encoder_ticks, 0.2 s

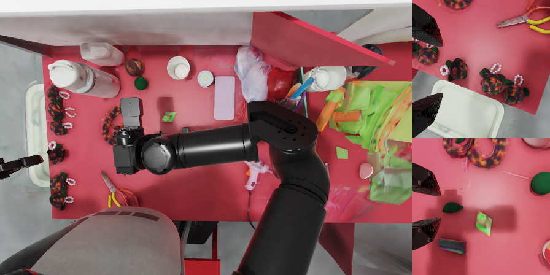R joints -59 -28 104 -120 -136 -5 -80, 208 -2 72, 0 0 -100, 6 -100 0, 36. L joints -37 111 -80 -136 -45 -24 -41, 146 375 134, -3 -5 -100, -33 94 -4, 78. Camera 296 -203 848, -10 4 -99, -1 -100 -4
1379,1724,3228,681,496,1991,1134,36,1625,3309,1142,499,1531,1772,1586,78

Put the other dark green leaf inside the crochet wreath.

1355,1729,3251,679,488,1980,1144,36,1620,3322,1150,492,1538,1765,1585,78
